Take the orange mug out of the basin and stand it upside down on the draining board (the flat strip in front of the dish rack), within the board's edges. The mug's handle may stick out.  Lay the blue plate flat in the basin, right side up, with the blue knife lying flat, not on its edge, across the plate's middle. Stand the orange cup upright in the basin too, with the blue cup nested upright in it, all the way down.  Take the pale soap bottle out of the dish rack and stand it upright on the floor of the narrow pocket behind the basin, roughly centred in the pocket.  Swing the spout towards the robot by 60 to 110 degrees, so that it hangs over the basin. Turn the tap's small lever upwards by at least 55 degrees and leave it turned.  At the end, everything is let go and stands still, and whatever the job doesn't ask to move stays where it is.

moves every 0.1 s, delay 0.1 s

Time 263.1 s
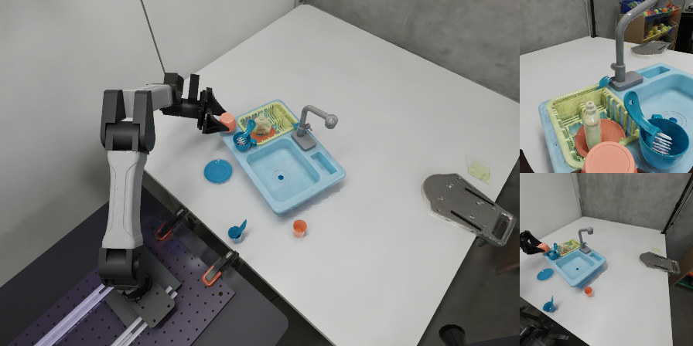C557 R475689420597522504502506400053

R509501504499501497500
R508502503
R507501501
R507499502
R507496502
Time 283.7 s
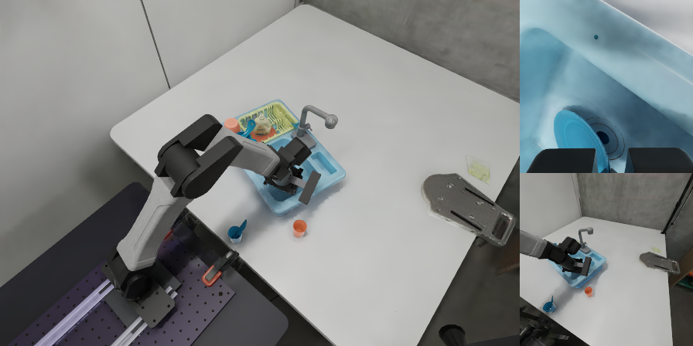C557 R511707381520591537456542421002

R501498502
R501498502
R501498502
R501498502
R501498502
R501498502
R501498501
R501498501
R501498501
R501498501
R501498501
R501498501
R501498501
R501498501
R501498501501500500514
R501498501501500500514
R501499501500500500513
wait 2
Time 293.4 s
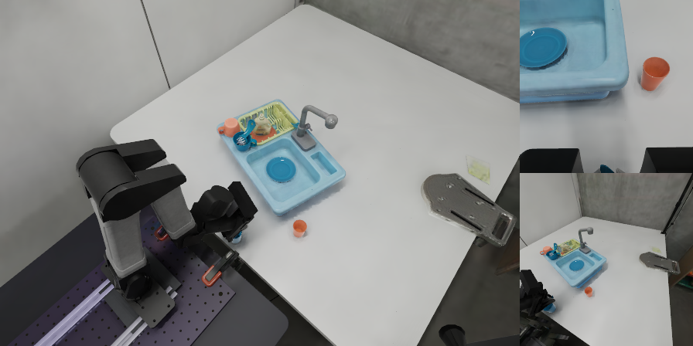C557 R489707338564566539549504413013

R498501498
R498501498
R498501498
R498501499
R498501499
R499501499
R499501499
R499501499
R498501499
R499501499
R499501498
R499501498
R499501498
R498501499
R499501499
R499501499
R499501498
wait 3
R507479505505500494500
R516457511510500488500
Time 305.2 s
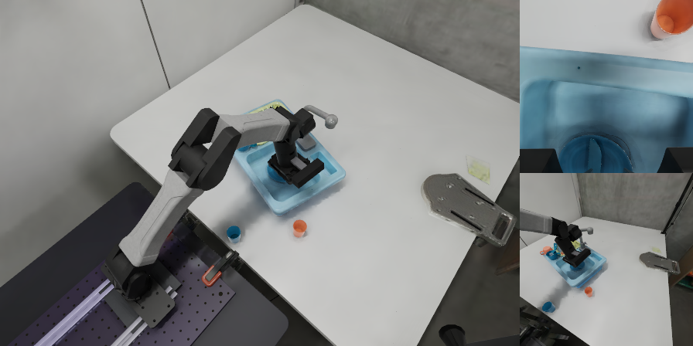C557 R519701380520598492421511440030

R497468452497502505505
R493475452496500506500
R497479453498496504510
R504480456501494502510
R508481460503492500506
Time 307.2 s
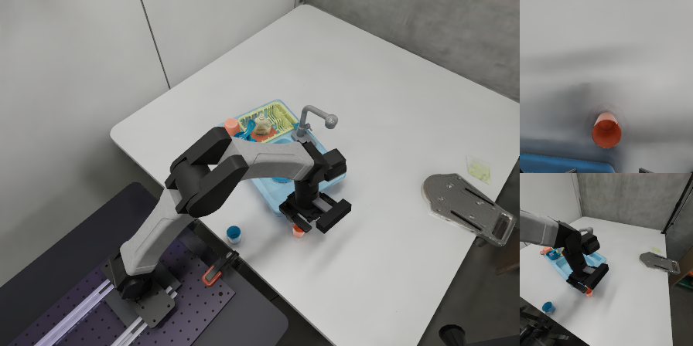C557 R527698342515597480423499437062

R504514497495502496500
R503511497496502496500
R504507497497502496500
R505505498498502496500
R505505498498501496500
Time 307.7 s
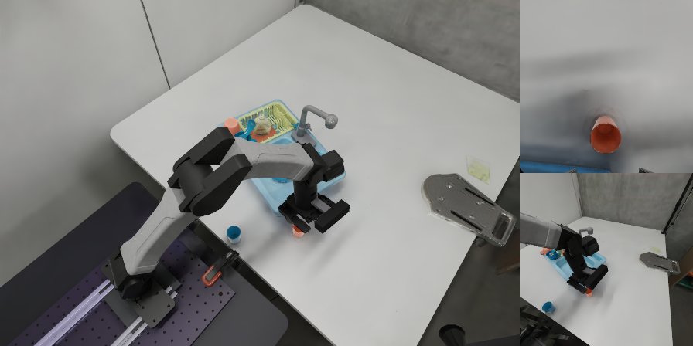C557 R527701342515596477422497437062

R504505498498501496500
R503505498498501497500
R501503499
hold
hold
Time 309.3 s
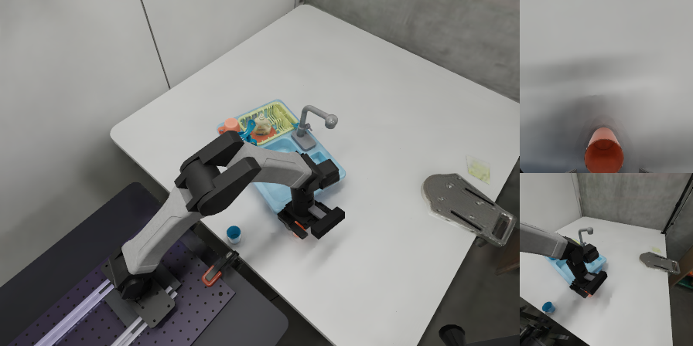C557 R527710341517595474421497438062

R508507494
R507507495
R505509495
R505506495
R505505495
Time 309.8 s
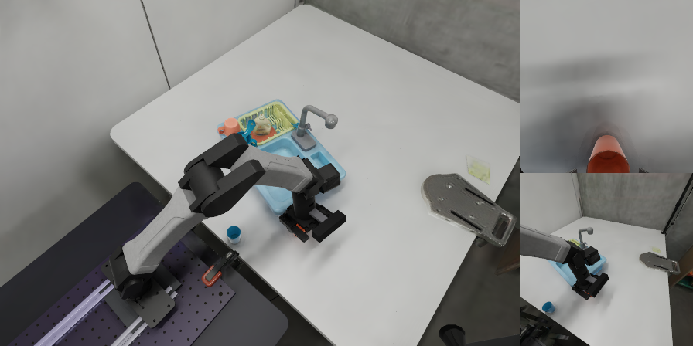C557 R529714340518595475421498439062

R505503494
R505502495
R504502495
R503501495
R503501495
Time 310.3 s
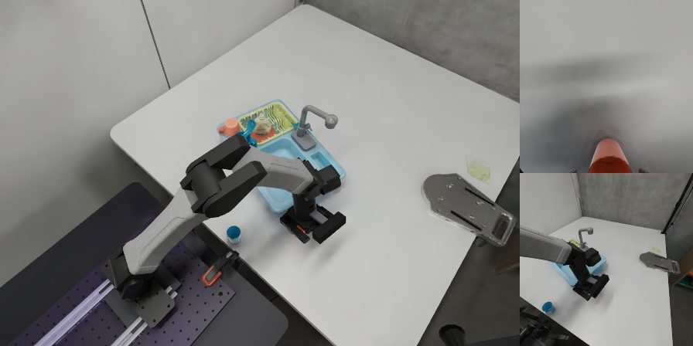C557 R529715340518595475421499439062

R503500495
R503500495
R502500496501499500495
R501500498501499500495
R500500501501499500490
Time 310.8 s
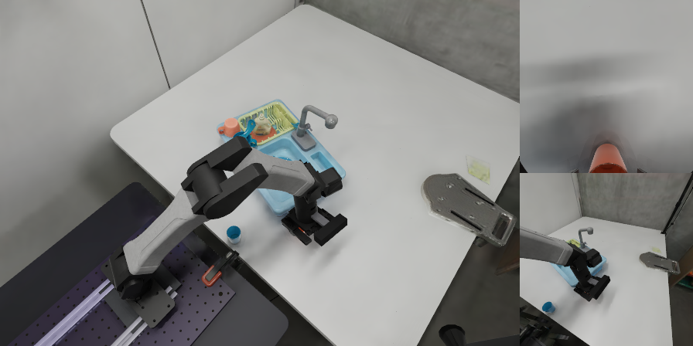C557 R530715339518595475421499438057

R500499502501499500490
R500498503501500500490
R500498502501500500490
R500498502501500500490
R500499502501500500490
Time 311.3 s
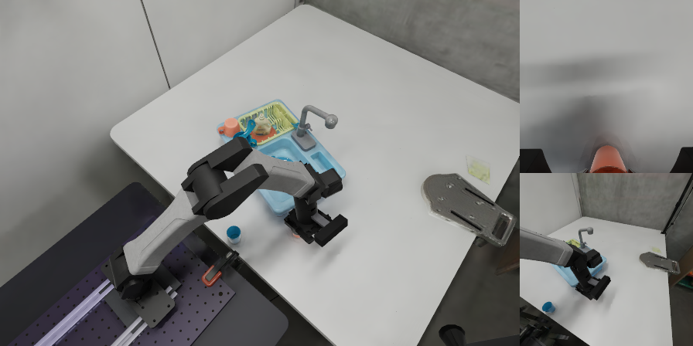C557 R530715338518595475422499438039

R500499502501500500495
R500499502501500500495
R500499502501500500495
R500499502501500500505
R500499502
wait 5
R501476500501499498500
R501453500502499497500
R501431497505497492500
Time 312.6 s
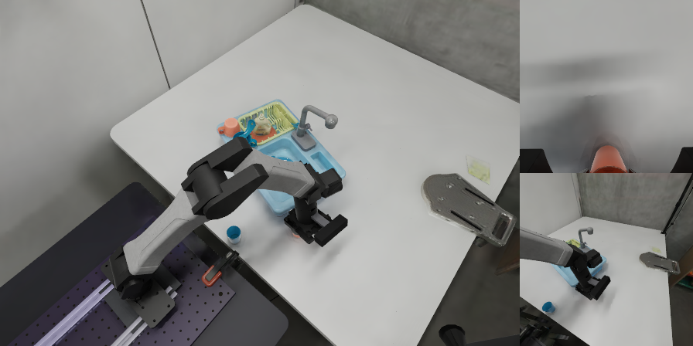C557 R530714339518595476422499438038

R501413493507495487500
R499416493507493486500
R500429495506492486500
R498453510502489492500
R492471524499486498500
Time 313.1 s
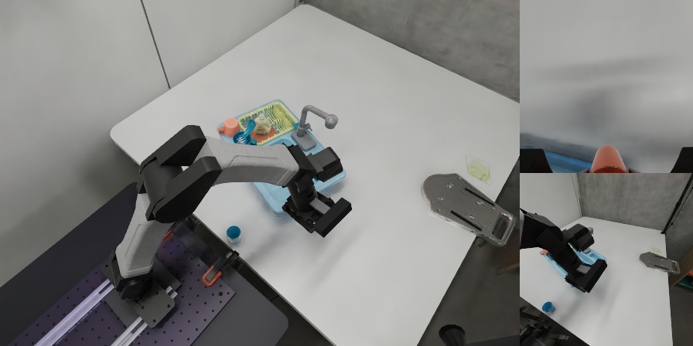C557 R530687338533593486427516434038

R492481527497486501500
R490483537496485503500
R489489538494485506500
R486498537492485508500
R484505521492489509500
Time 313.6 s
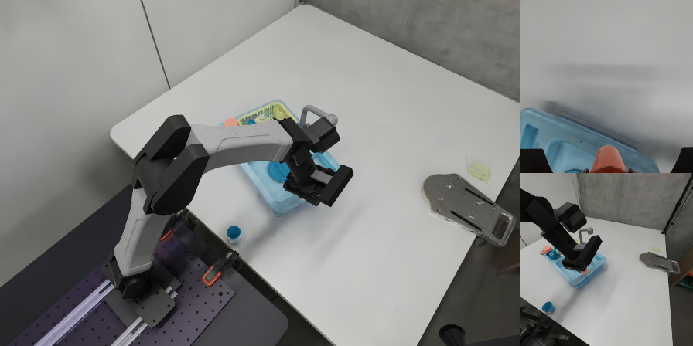C557 R530679353539592493440520422038

R481506519491489509500
R482504522491488509500
R486502531491486507500
R482516527492483504500
R477530519493481502500
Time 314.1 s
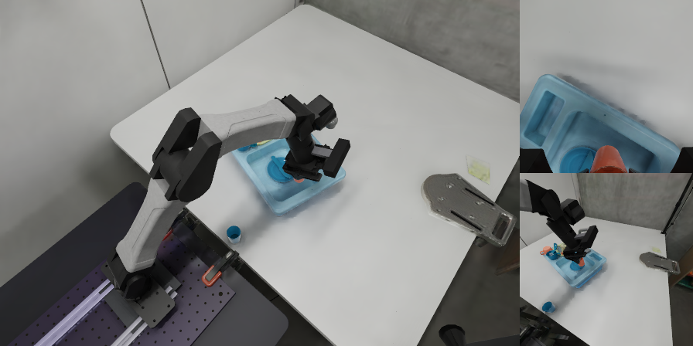C557 R527679367536593495453513413038

R480533506493485502500
R488537499494489501500
R496533500496492499500
R497534498497494499500
R498529497497495500500
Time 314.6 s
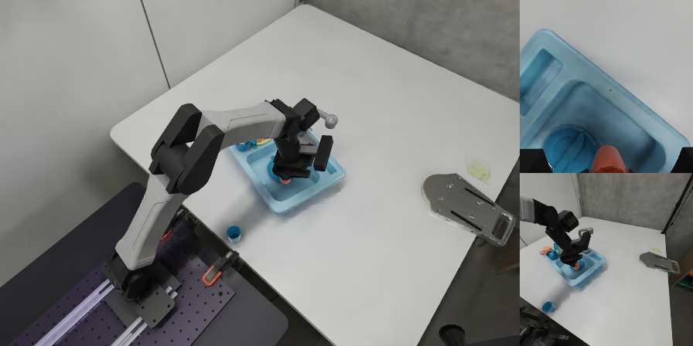C557 R519690370533594496467507406038

R498526497496497500500
R499522498497498501500
R498521497496498501500
R497521496496498502500
R496521494495499502500
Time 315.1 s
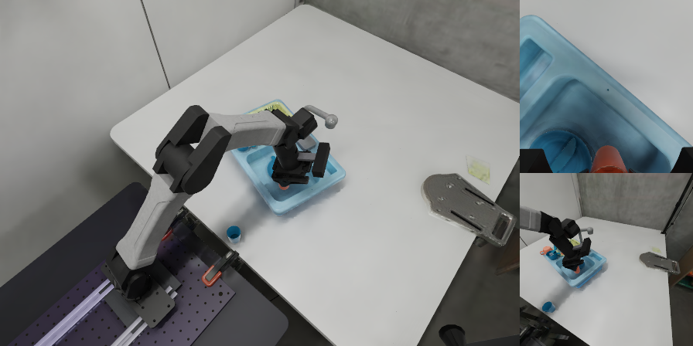C557 R519697370532595495470505405038

R495519494496499502500
R495517494496499502500
R495516495496499502500
R497515496496499502500
R496514496496499502500
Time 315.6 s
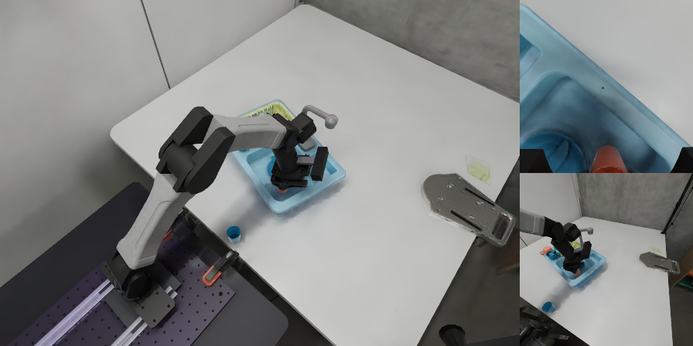C557 R518700369530595493470503405038

R497512496496499501500
R498508497497499501500
R499507498
R498507498
R499507498497499500500
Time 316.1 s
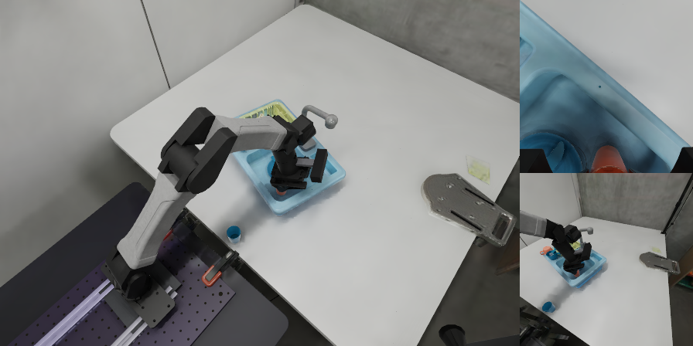C557 R517702368529595492470502405038

R499505498
R500502499
hold
R502499499
R502499498
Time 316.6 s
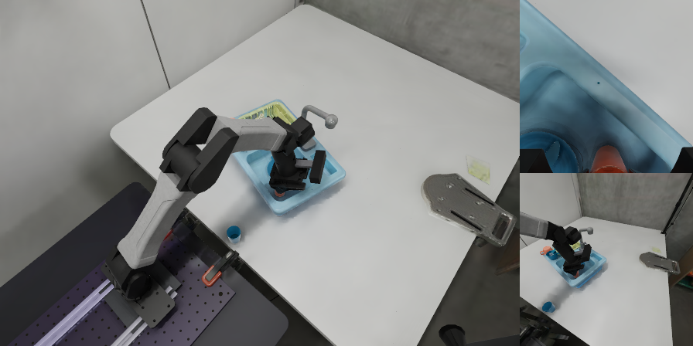C557 R516704368528596491471500404038

R503499498
R502499499
R502499499
hold
hold
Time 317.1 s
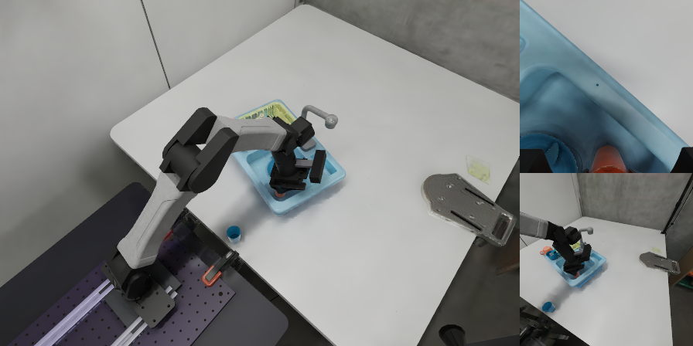C557 R517704368529595490471499404038

hold
hold
R500499500500500500519
R500499500501500500519
R500499500501500500513
hold
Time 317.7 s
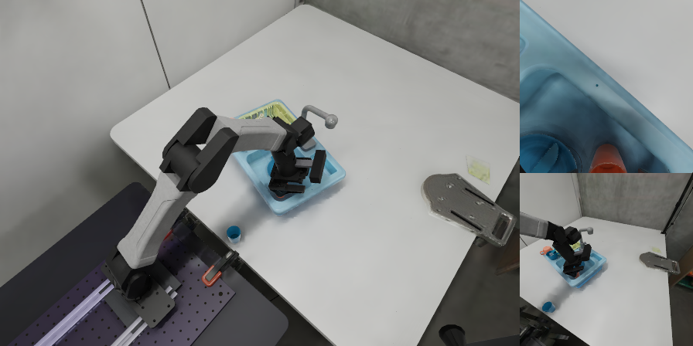C557 R517704368529595490471499404059

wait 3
R496475503501499499500
R491451505501497497500
R477436497500491493500
R465423489500485489500
R460439477499485489500
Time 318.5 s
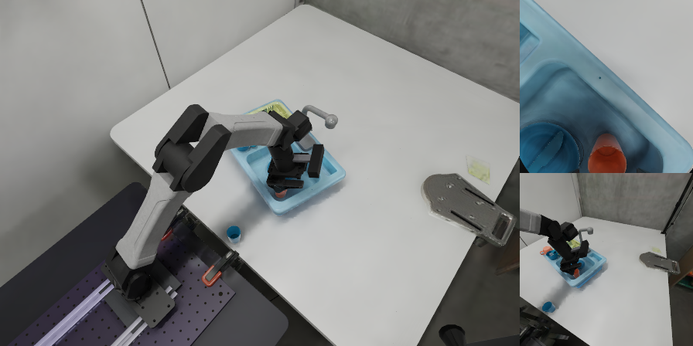C557 R513696367531595491475500403058

R466463471499488490500
R475487470498491492500
R477505470498494494500
R478510472500495495500
R480510475503496495500
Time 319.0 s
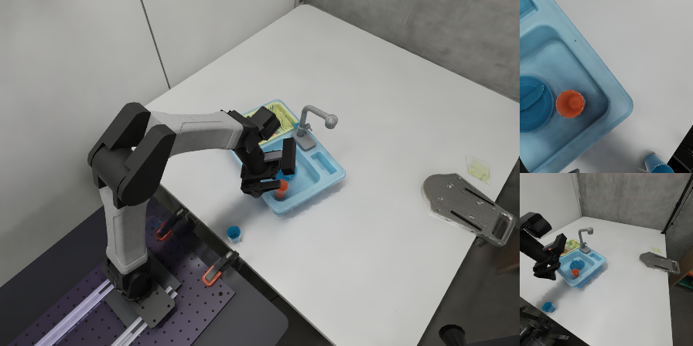C557 R497687355538592493489497401058

R488504486504497495500
R489503488505497495500
R488506487505497495500
R481510481505497496500
R484507485504498497500
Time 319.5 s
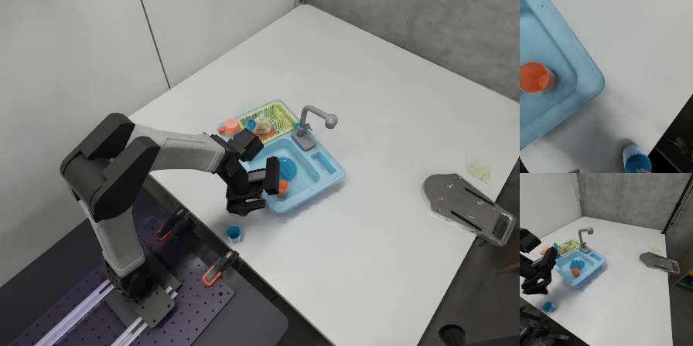C557 R488693345539592494494497400058

R488505490504498497500
R492503495505498497500
R491503494505498497500
R490503494504499498500
R492502496504499499500
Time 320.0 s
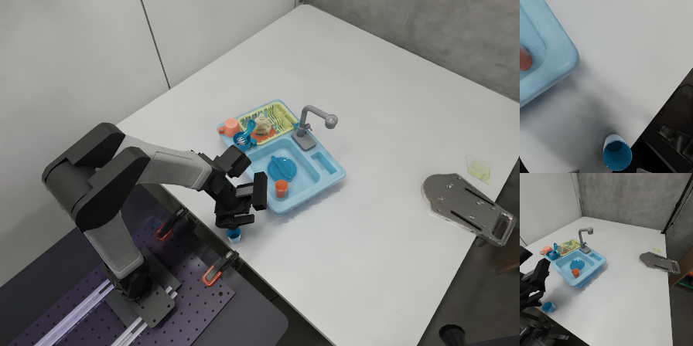C557 R481698338540592495495496400058

R494500499504499499500
R495499500504499499500
R494499499504499499500
R494499499504499499500
R493500498503499500500
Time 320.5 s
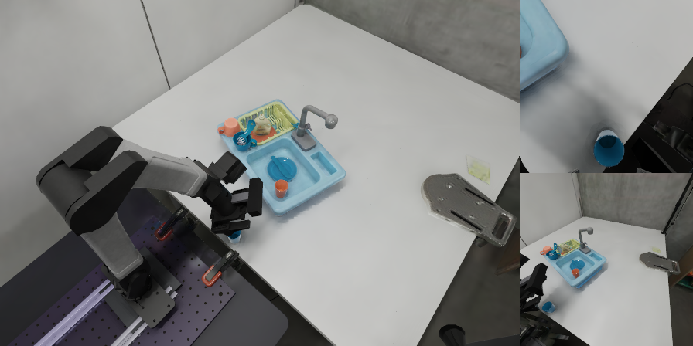C557 R479700335540592495496496400058

R495499500503499500500
R496498502504499500500
R497497503504499499500
R498496503504499499500
R498496504504499500500
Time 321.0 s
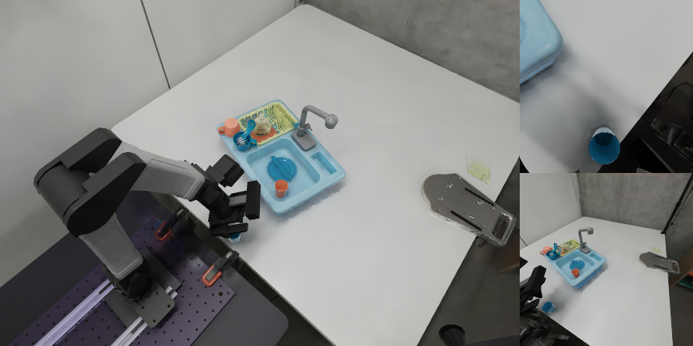C557 R478701334540592495496496400058

R498496504503499500500
R498497503
R497499502
R497500501
R498500500
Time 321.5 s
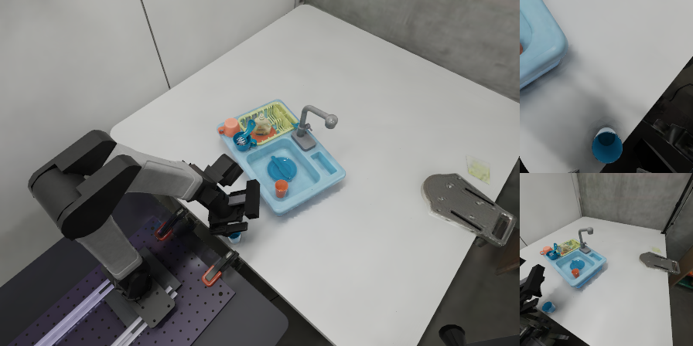C557 R478700334541591497496499400058

hold
hold
hold
R503510499
R506519499
R508525498
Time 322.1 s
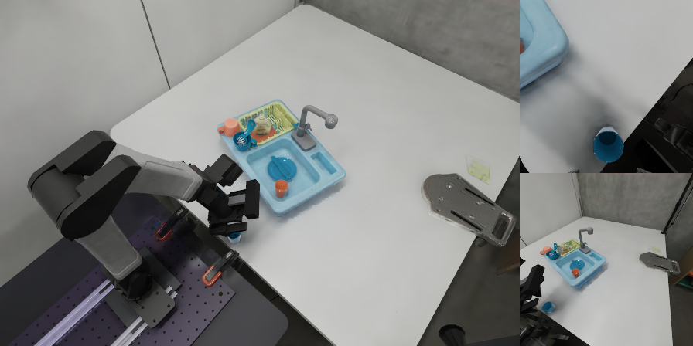C557 R478700335541591499497500400058

R507527497
R507523497
R507515498
R506514499
R505514497
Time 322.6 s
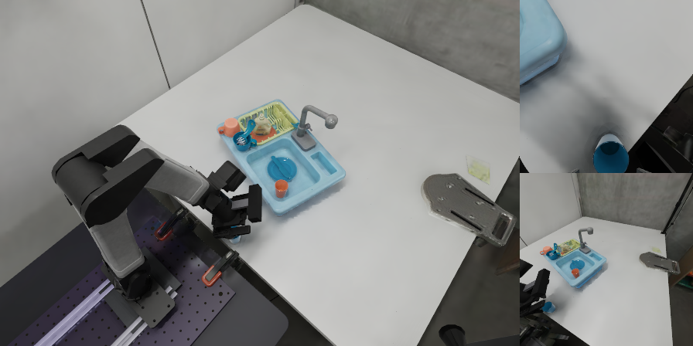C557 R479707336541591499498500400058

R504517495
R503517494
R502515495
R502513495
R502512495
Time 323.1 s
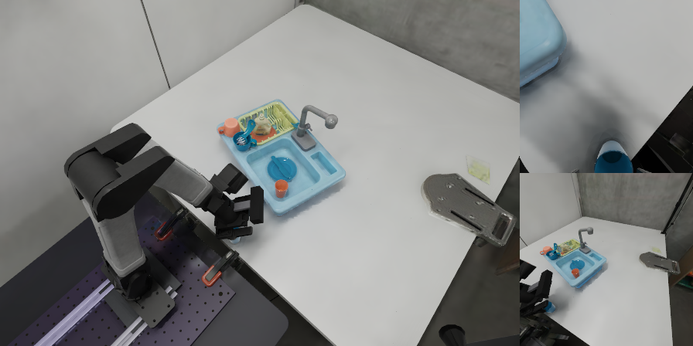C557 R481710336541591500499500400058

R502511495
R501510494498501502500
R500509494498501502500
R500509494498502502500
R500509494498502502500
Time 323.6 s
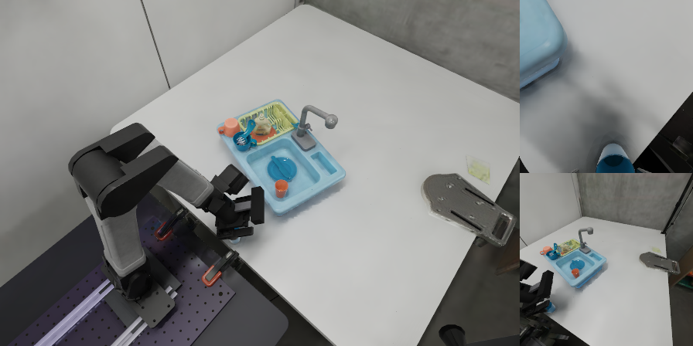C557 R481711336542591500499501400058

R500509493498502502500
R500506495498501501495
R501503498499501500495
R501501500500500500490
R500501500500500500490
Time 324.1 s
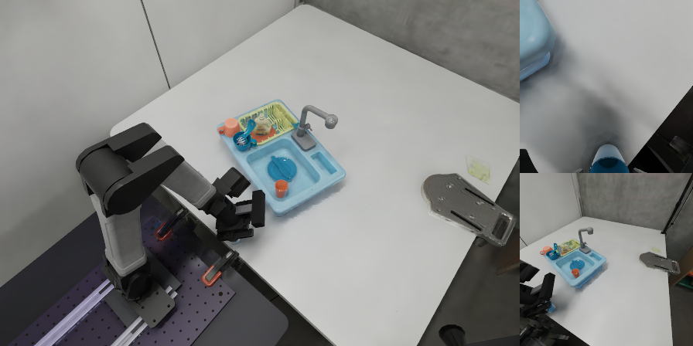C557 R481713335540592498497499400050

R500500501500500500490
R500500500500500500490
R500500500500500500495
R500500500500500500490
R500500500500500500495
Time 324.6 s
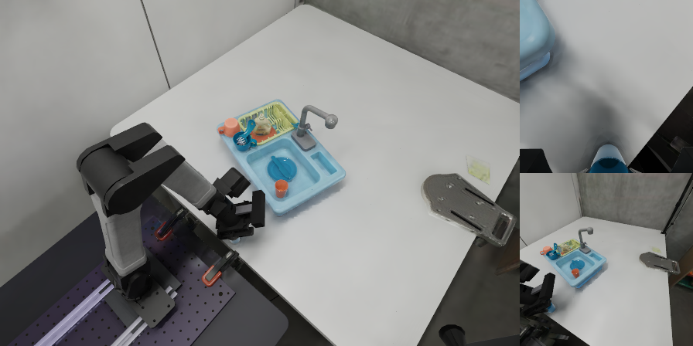C557 R481713335540592498497499400039

R500500500500500500495
R500500500500500500495
R500500500500500500505
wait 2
R503477503500498500500
R506455507500496500500
R514440520502490500500
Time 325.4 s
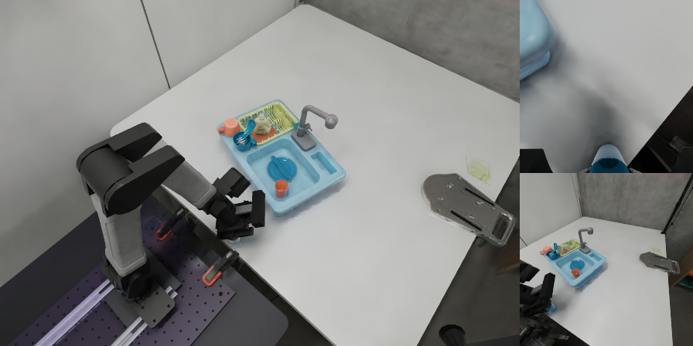C557 R481712335540592498498499400038

R523433533504485498500
R524439536503481499500
R519447532500479501500
R517454528498477502500
R518457529497477502500
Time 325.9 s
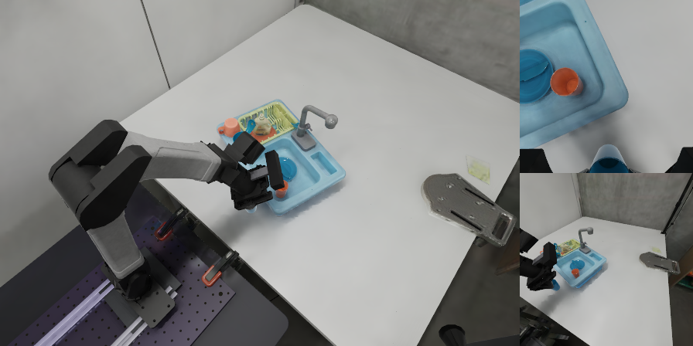C557 R494689350545588513516507402038

R524463527497478501500
R529469524496479501500
R529483519495481501500
R528494517494481501500
R519502512493483501500
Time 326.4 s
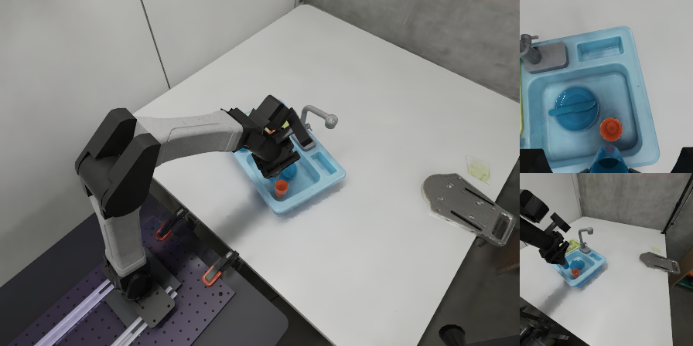C557 R510674365545585527540508409038

R511514507492486503500
R505518502493489503500
R504519501494491502500
R504517500495493502500
R506511502497494500500
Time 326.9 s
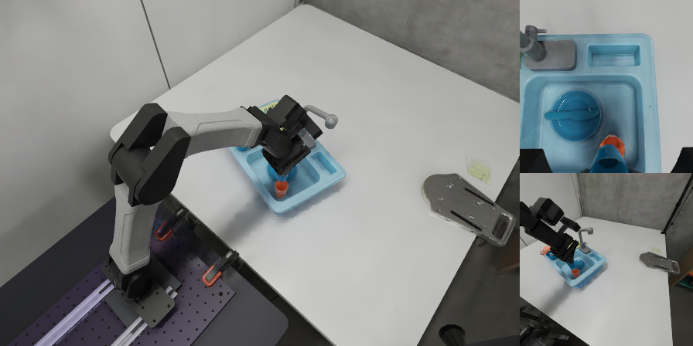C557 R514681368540588527553502415038

R509505504499496499500
R509501505500497499500
R509501506
R508501505500498499500
R505503504
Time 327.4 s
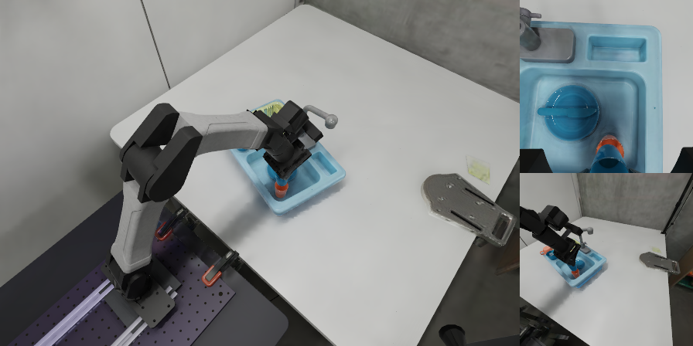C557 R515685368537589526557501418038

R505503504
R505500504
R505499504
R505498503
R504498503
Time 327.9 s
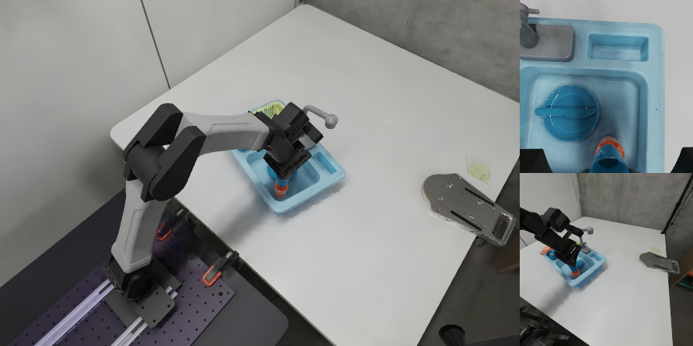C557 R515687368537589526557500418038

R504498503
R503498503
R503498502
R503497502
R503497502
R503498502
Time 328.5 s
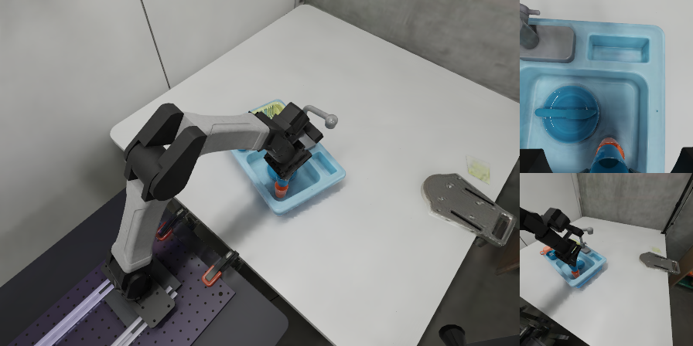C557 R516687369537589526558500418038

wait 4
R498501498
R497502497499500501500
R497501497
R497500498500500500500
R496505497499500501500
R496509496
R494515495497500503500
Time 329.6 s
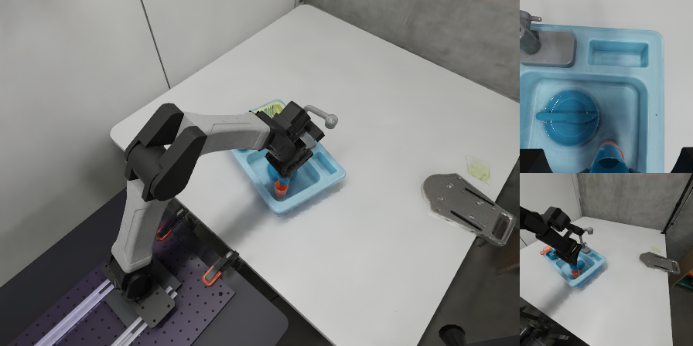C557 R517687369538588527558500418038

R493520494496500504500
R491523492495500505500
R492519493496500504500
R491517491496500504500
R490520490495500505500
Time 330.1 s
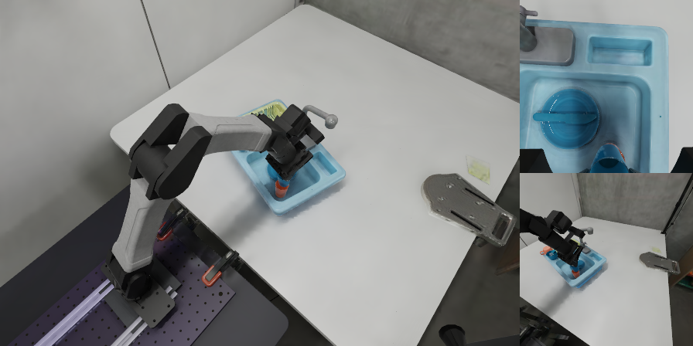C557 R517689370537589527558501418038

R489521490495500506500
R488521489494500506500
R487520488494500506500
R487521488494500506500
R489516489495500505500
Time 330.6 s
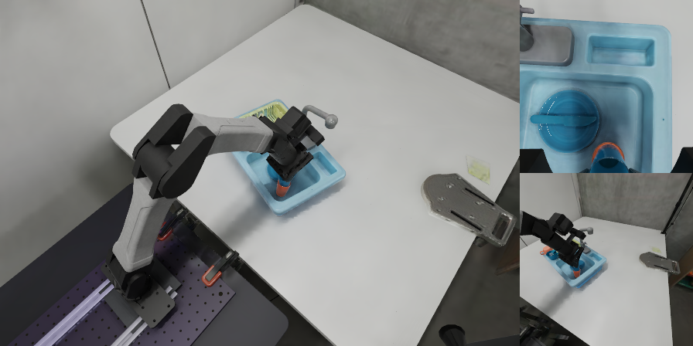C557 R517692370536589527558501418039

R490512491496500504500
R491512491496500504500
R491511492497500504500
R491509492497500503500
R492507492497500503500
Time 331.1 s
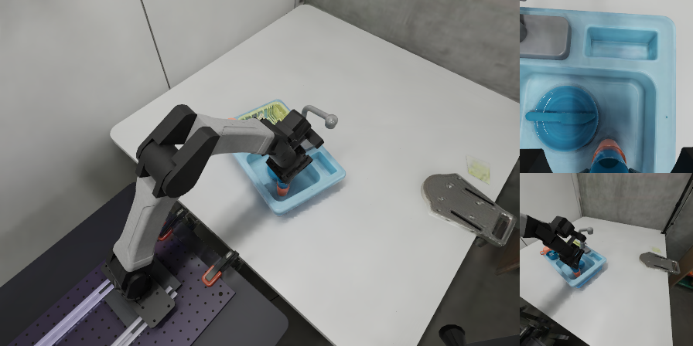C557 R517694370535590525558500419039

R492507493497500503500
R492507493497500503500
R492507493497500503500
R492506493497500503500
R493505493498500502500
R494504495
R496502497
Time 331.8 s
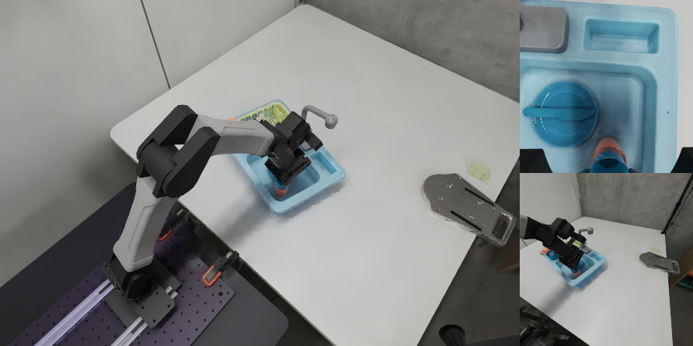C557 R515696368534591524558500419039

hold
R501497501
R501497501
R501497501
R501497501
R501497501
R501497501
R501497501
R501497501
R501497501
R501497501
R501497501
R501497501
R501497501
R501498501
R501498501500500500519
R501498501500500500519
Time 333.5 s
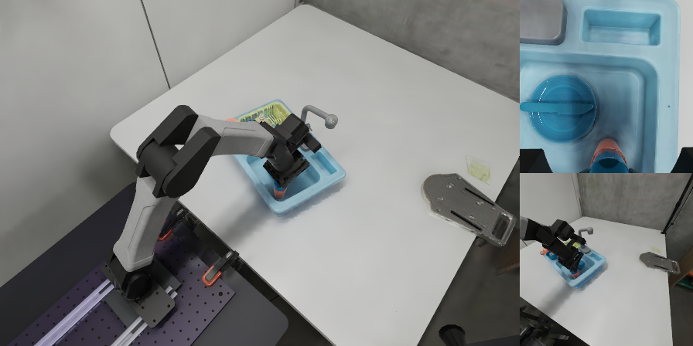C557 R515697367533592523558500419042

R501498501500500500513
R502497502
R503497502
R503497502
R502498502
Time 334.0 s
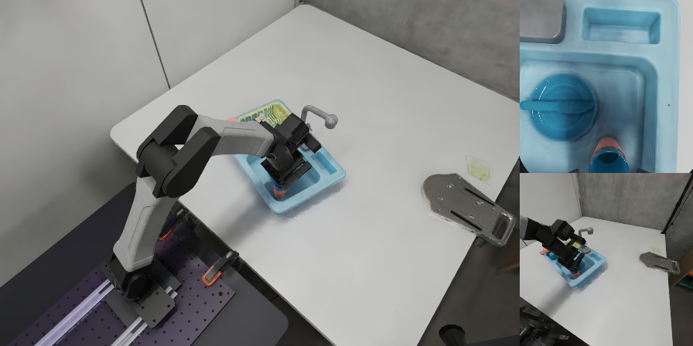C557 R514697367532592523558500419058

R501476498503498498500
R500453495506496498500
R506442493511490495500
R514439492515486493500
R517453492516482492500
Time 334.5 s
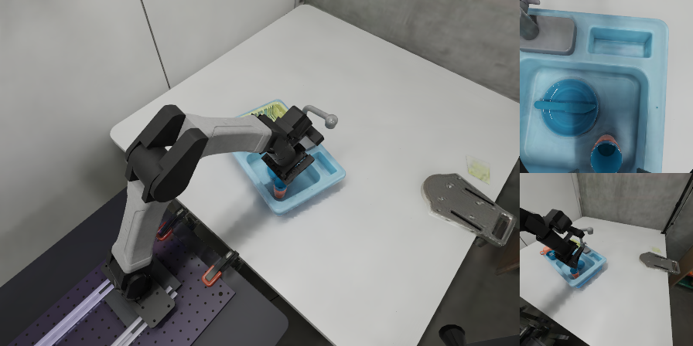C557 R516684367534589530562503421058

R514470491515478494500
R512477494515476494500
R512473498517475493500
R515462504519476490500
R519452509520476487500
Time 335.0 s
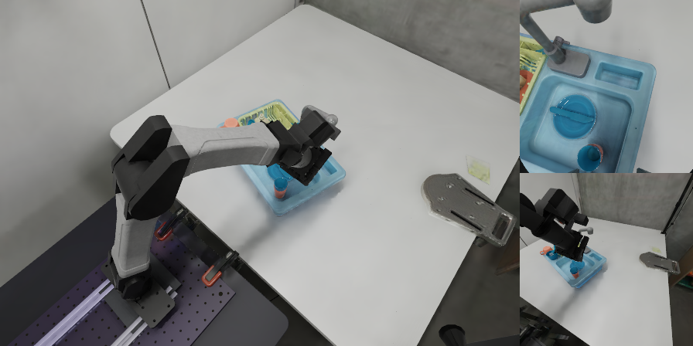C557 R524672361530580552577512437058

R522454518520475486500
R523458524519473487500
R523468530516474489500
R521484533512476493500
R515503529508480498500
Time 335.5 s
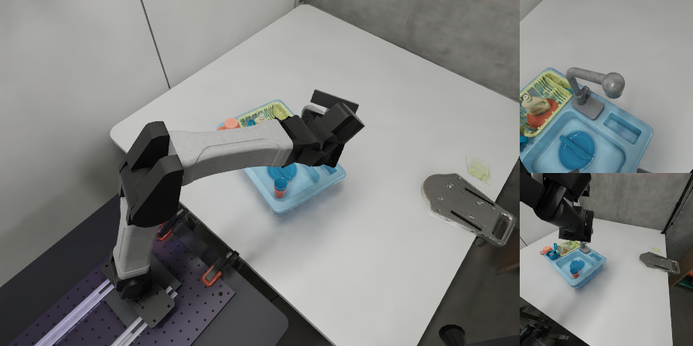C557 R535652367526559576593506463058

R509512523504484500500
R507512518503488501500
R507508515502491500500
R506507514502492500500
R504510512501493501500
